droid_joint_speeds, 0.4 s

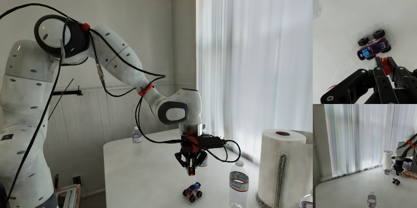R joints 8 15 -15 -125 4 140 -84, 554 -76 119, 0 -2 -100, -96 28 0, 15. Camera 220 -557 523, 37 91 -19, 92 -38 -6

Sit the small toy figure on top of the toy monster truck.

[0.01, 0.01, -0.01, 0.00, 0.01, 0.00, -0.01, 1.00]
